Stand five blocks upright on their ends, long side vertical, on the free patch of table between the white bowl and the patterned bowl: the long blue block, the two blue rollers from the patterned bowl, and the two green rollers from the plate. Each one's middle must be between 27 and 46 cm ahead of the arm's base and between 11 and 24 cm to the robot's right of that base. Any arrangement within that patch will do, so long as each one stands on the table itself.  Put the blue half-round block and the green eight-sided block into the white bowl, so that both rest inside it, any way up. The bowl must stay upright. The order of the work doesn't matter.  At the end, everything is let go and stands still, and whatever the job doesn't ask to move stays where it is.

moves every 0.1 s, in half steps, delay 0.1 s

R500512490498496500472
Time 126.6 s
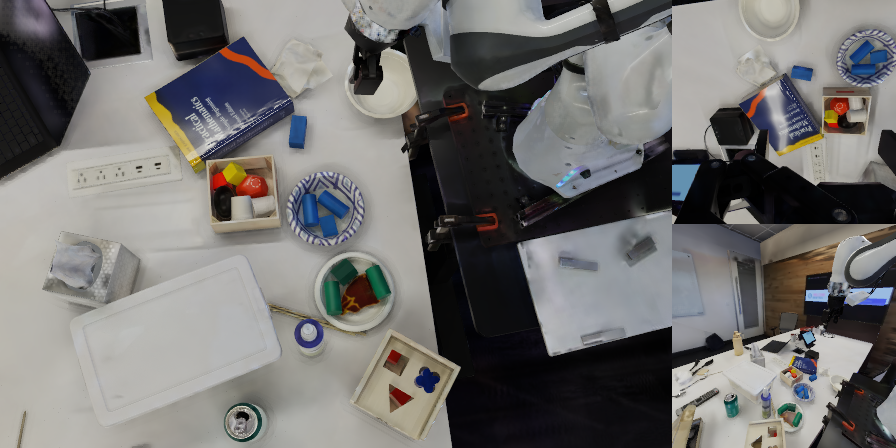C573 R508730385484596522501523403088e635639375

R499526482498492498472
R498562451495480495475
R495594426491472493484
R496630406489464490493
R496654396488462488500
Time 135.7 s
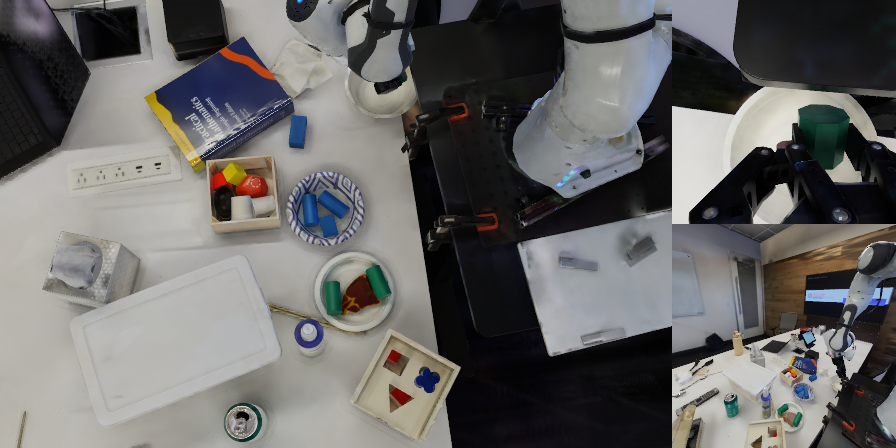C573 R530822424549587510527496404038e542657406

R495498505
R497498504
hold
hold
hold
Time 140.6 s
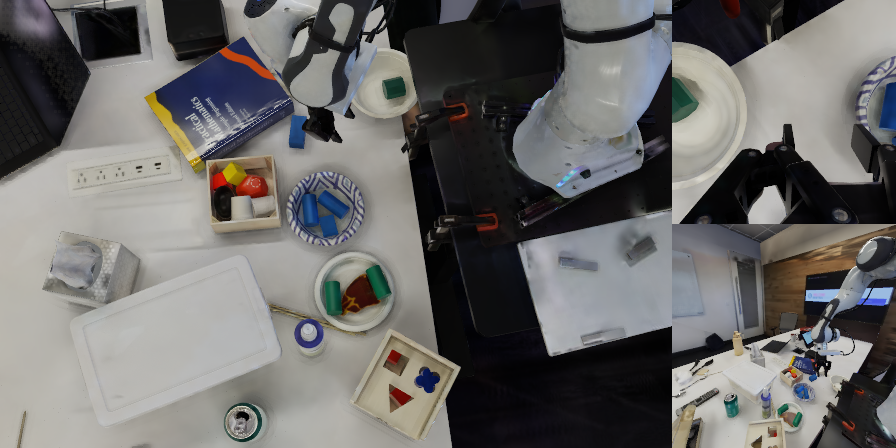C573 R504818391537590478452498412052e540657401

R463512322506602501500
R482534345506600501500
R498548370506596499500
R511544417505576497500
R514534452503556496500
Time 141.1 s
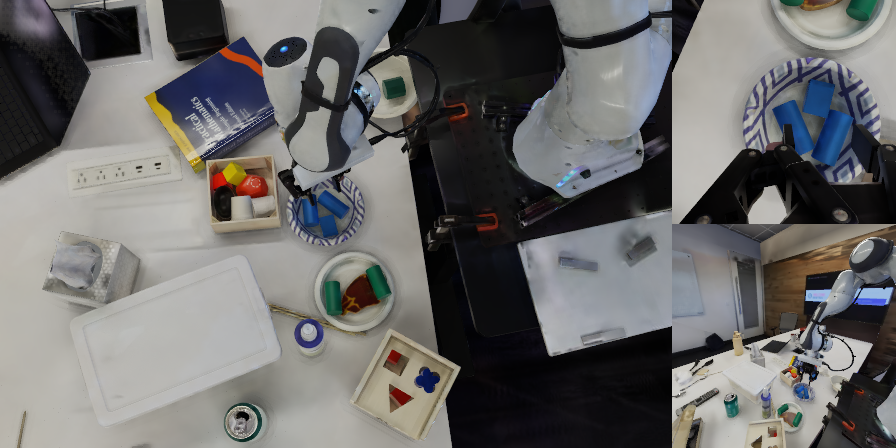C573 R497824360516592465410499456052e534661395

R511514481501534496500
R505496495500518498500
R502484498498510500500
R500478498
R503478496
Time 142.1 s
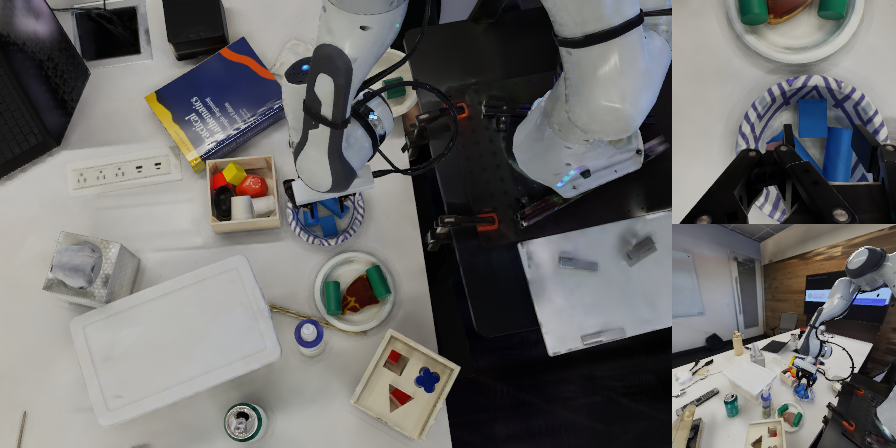C573 R498829355509593463403500476052e531666396

R506492503
R504496501
hold
hold
hold
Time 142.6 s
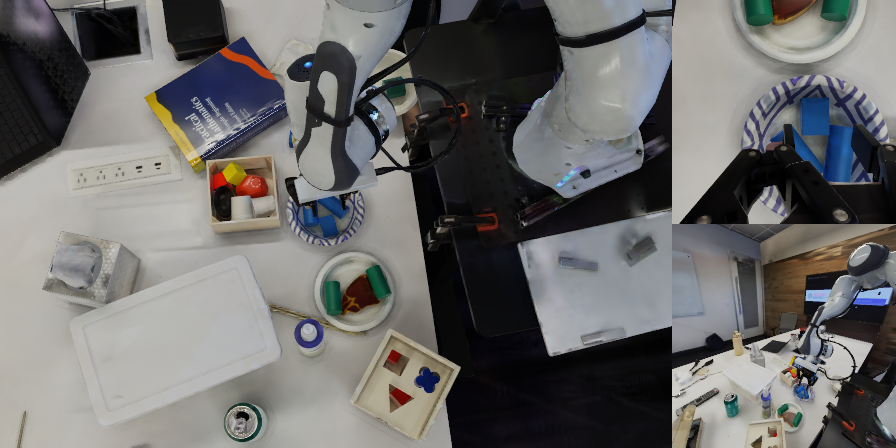C573 R499827356509593464403500475052e532664396

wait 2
R496502499
R496502501
R496514489510498502500
R493524479522498503500
R494538475533496507500
R492548474543498513500
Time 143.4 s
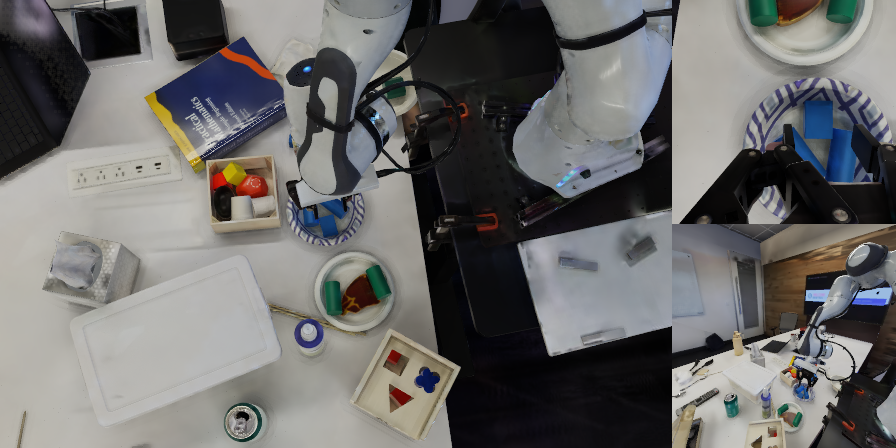C573 R499828355510594467404501473052e531664392

R491550480535500512500
R491552491523502510500
R491544503513504506500
R487536516507506505500
R487528518506506503500
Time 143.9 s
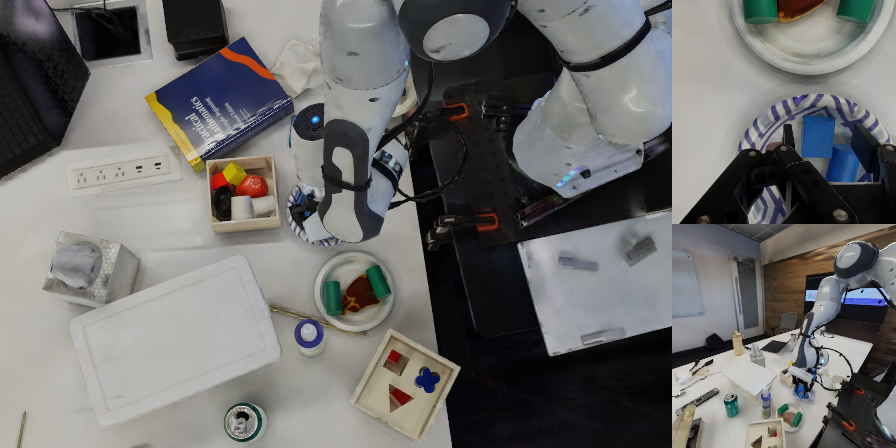C573 R500833350507598481405501470052e527666375

R486522510503504505500
R489520504503504505500
R491518503
R494518501
R496514499
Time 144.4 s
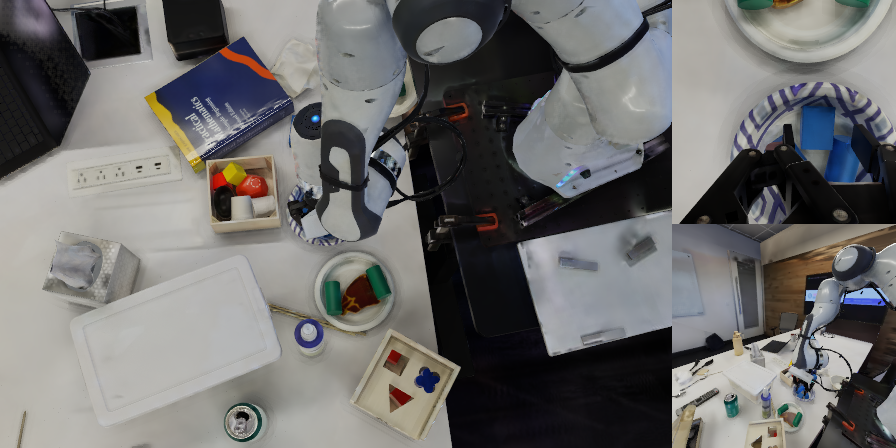C573 R499835352506598482404501471052e526668375

R496508497
R498502498
R498498498
R500496498
R500494498
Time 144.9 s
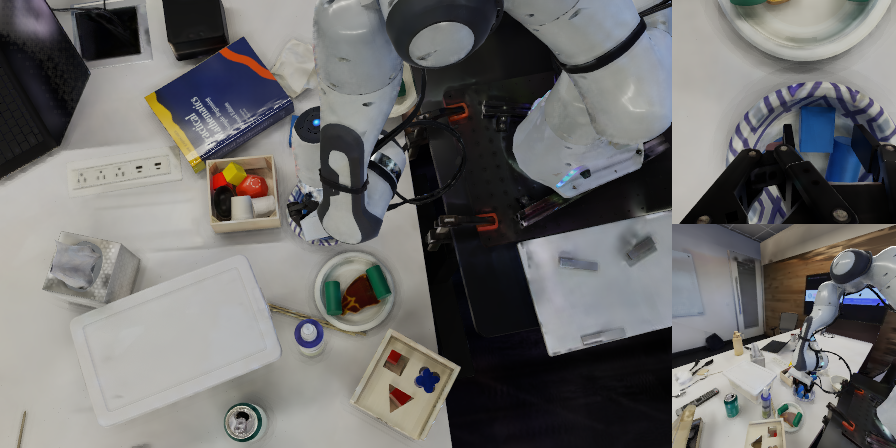C573 R498837352505598483404500472052e525670375

R502496500
R502496500
R502496500
R502496500
R502496500
R502496500
R502506500
R502518500
R502526500
R502536500
R500532500
R496528499
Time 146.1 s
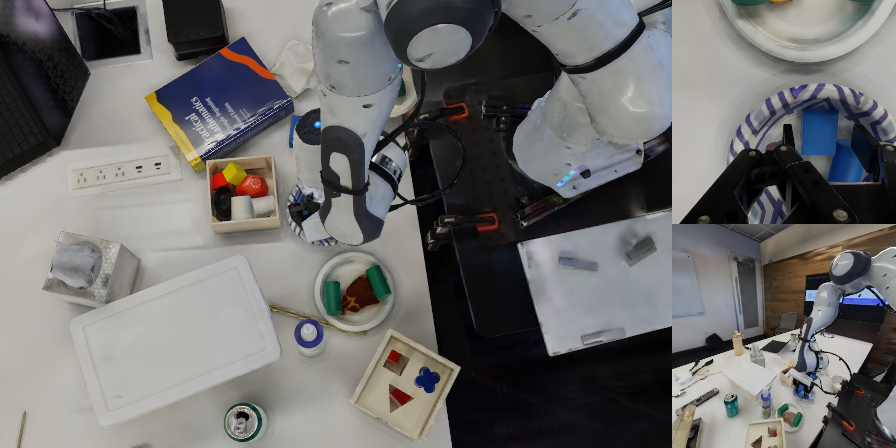C573 R499838352505598483404500472052e525671375

R494520501
R494516501
R496514501
R496514501
R498512502
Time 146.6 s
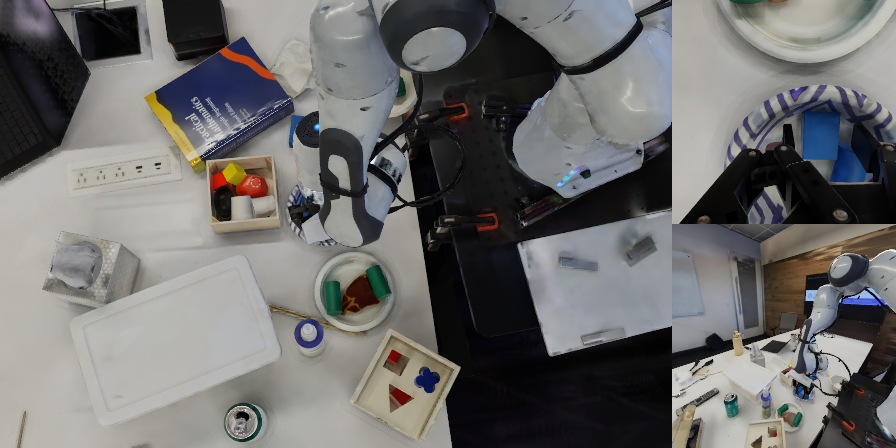C573 R498840352505598483404500472052e524673375

R498510502
R498506502
hold
hold
hold
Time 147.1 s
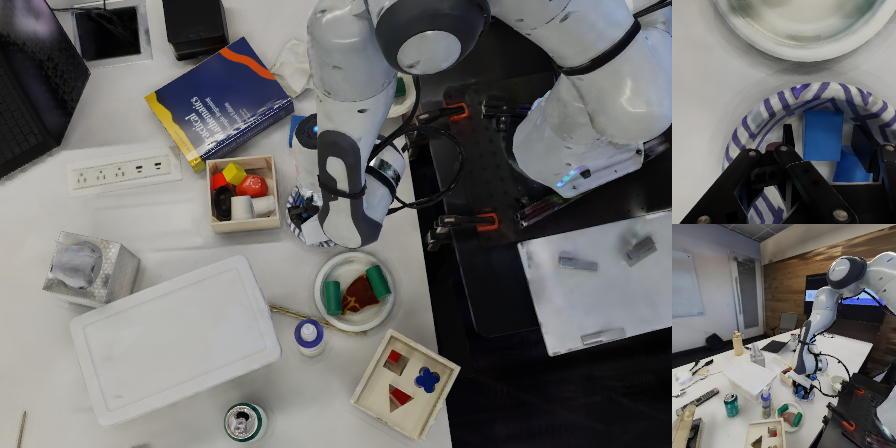C573 R498842352505598483404500472052e523675375

hold
hold
hold
R502498502500498500460
R502498502500498500460
R502496502500500500460
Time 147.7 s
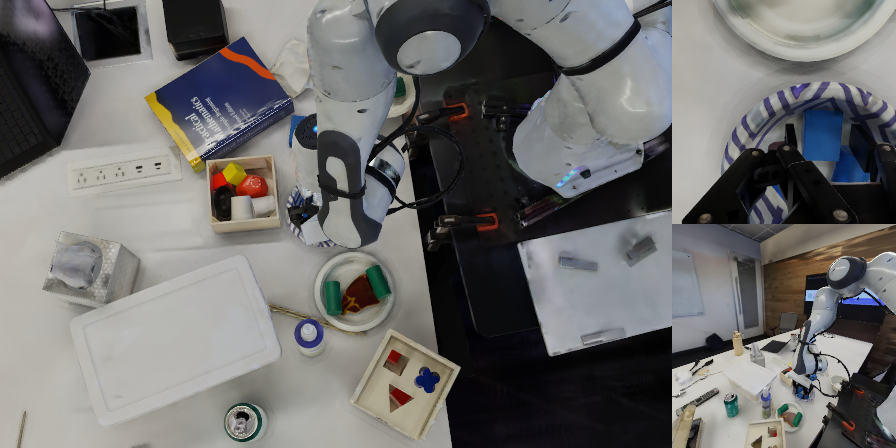C573 R498842352505598483404500472044e523675375

R502496502500500500461
R502492500500500500470
R504486501500500500471
R510458504500500500471
R515430508500500500471
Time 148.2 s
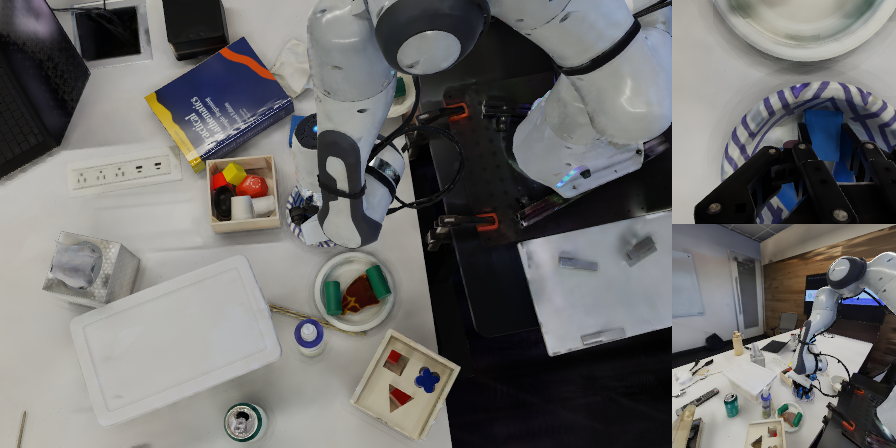C573 R498842352505598483404500472029e523673376

R530390543500488498490
R543358576500478498490
R556358618499466496490
R566370650499458496490
R572400673499452496490
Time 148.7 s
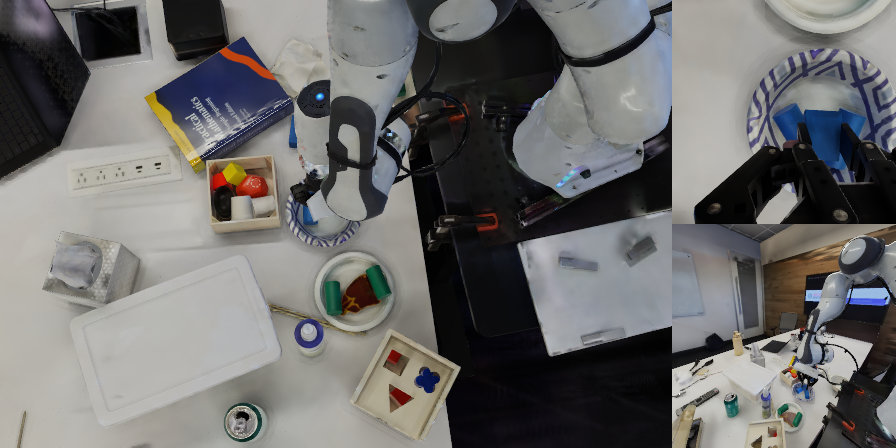C573 R500827363505599484408499461029e532661380

R575428680499450496490
R573456678499448496490
R568474673499446496490
R563494668499444496490
R557506665499442496490
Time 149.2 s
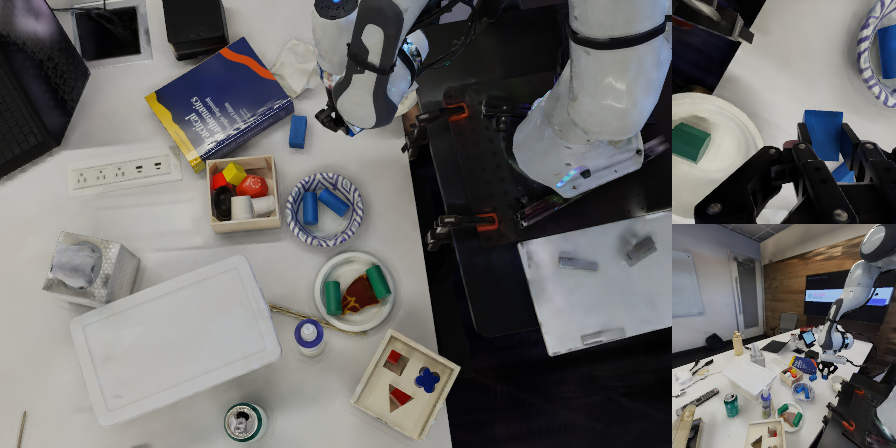C573 R510818399510599488425500434029e545650396

R547520651499440496490
R537534637499440496490
R522542593497450495490
R510546554497460495490
R501534520497476495490
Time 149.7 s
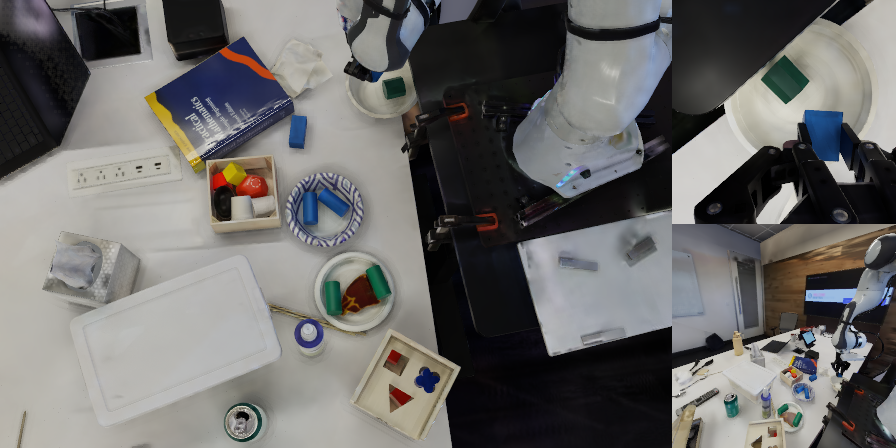C573 R519821426514599493452500412029e548653407

R493522503498486498490
R492512499498494498490
R492504499
R492502499
R494502499
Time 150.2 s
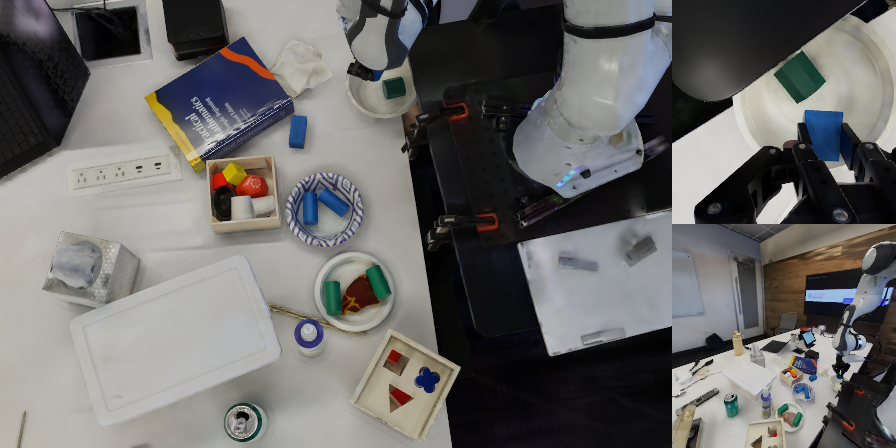C573 R520824428516598493459500409029e546656410

R496502497
R499502496
R499500496
hold
hold
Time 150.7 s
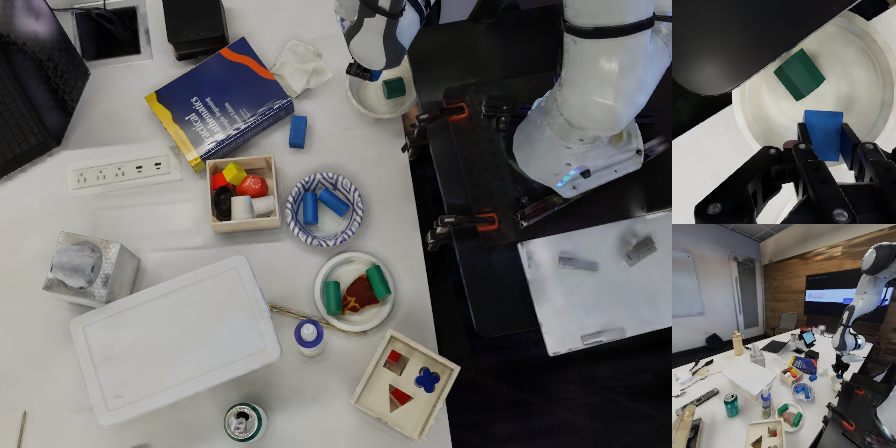C573 R519825428516598493460500408029e545656410

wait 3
R500514500
R500528502
R500542502
R497552504
R495554505
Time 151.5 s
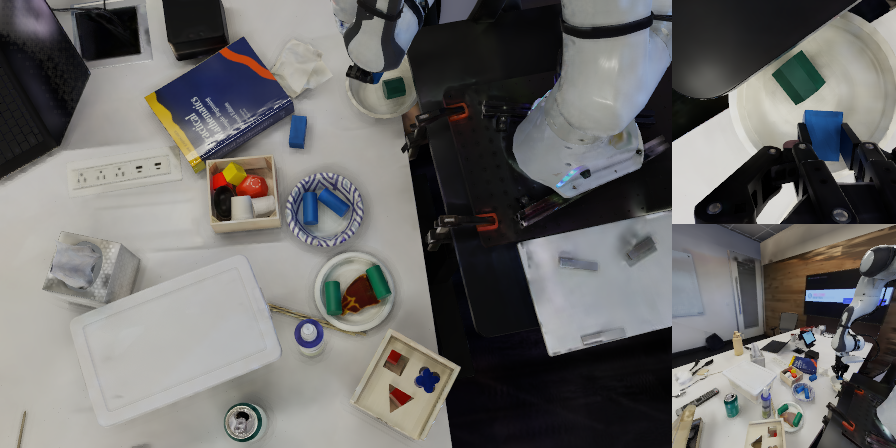C573 R520827427518598492460500408029e544658411

R493554505
R493550507
R493546507
R493534507503500505490
R495522507503500505490
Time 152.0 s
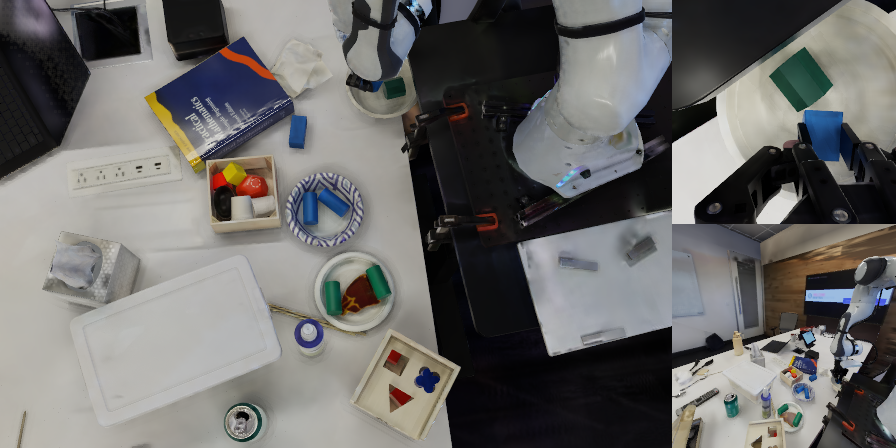C573 R520835427518598491460499408029e540665413

R495512507503500505490
R495506507505500505490
R495502507505500505490
R495502507503500505490
R499502506
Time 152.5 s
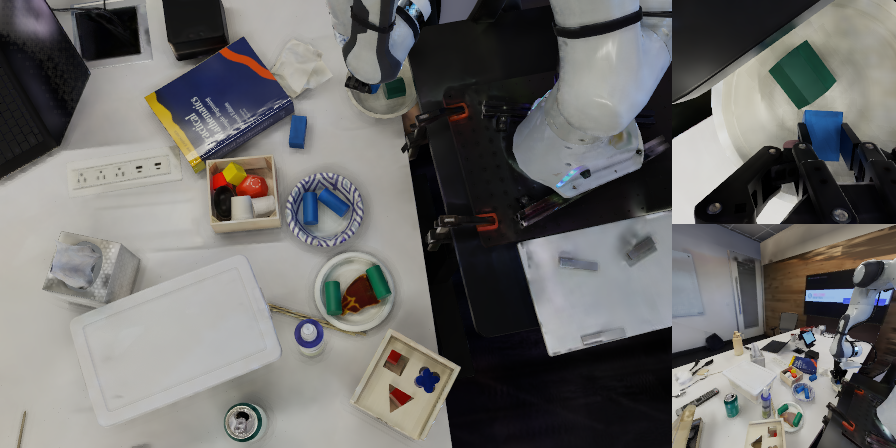C573 R519837427517598492460499408029e538667414

R501502504
R504500503
hold
hold
R502498498
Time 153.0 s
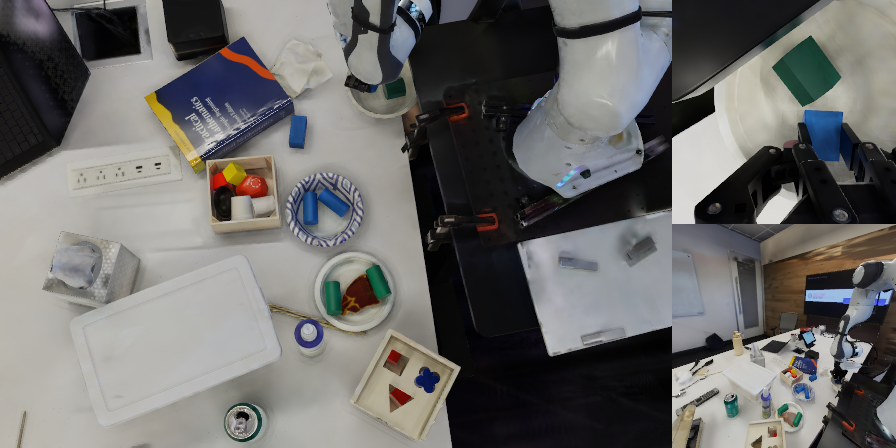C573 R519838428516598493460500408029e538668414

R502498498
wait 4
R500496500500502500514
R500496500500502500514
R500490500500502500514
R500484500500502500507
R500456498500496498500
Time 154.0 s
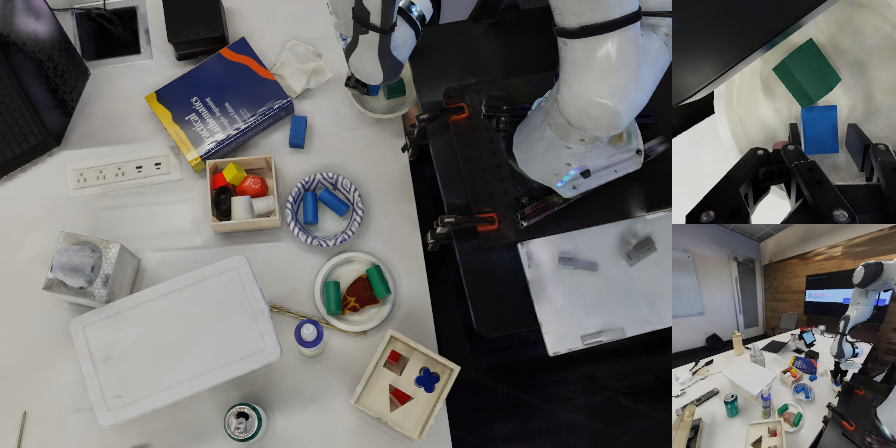C573 R519838428516598493460500408043e538667413

R498426498501492494500
R492378487499468480500
R486340475497446465500
R466336456497424457500
R450346442499410453500
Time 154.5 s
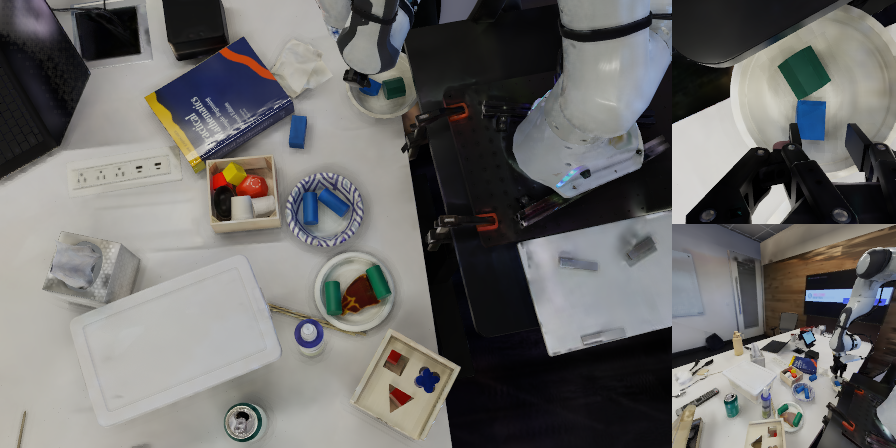C573 R518824426526596495476502403042e542658407

R436386429501402456500
R427424422503398458500
R418466416506396462500
R412494415509394467500
R408526417516394474500
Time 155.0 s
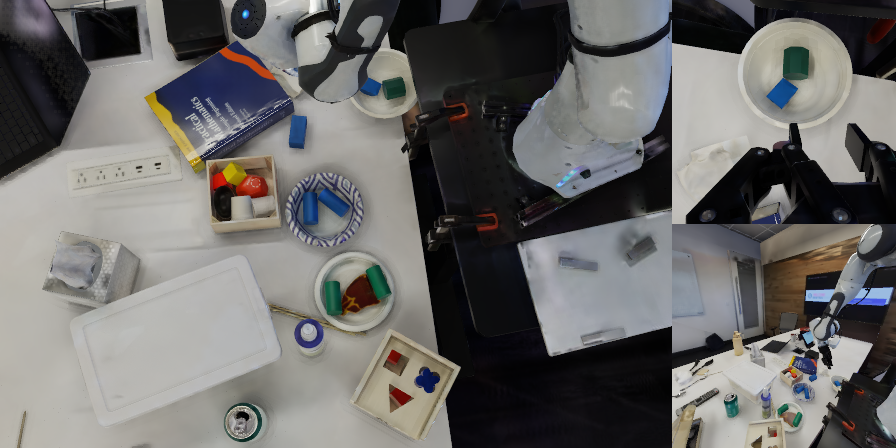C573 R505806412543587522537505407042e543650388

R406550418519394481500
R408578427526394488500
R411594433530396492500
R421606451532406501500
R431612465531416507500
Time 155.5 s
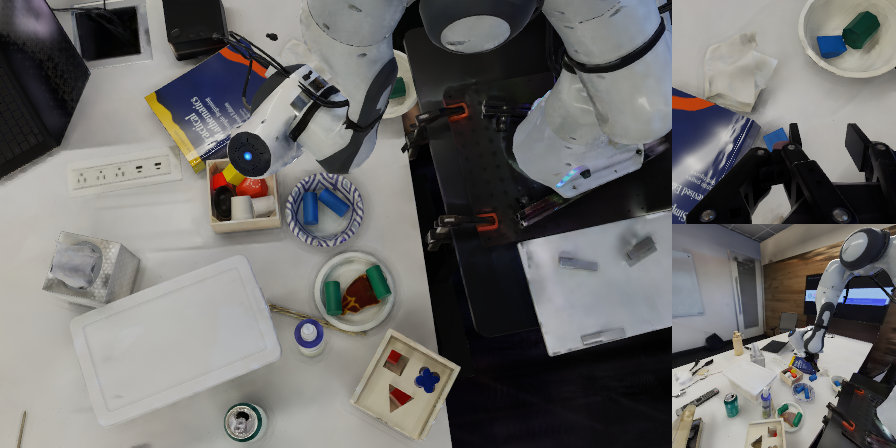C573 R490814398521578559588511454042e533659373

R448592484525438508500
R462568496519456509500
R469540501511476506500
R473520502505488505500
R476508500501496504500
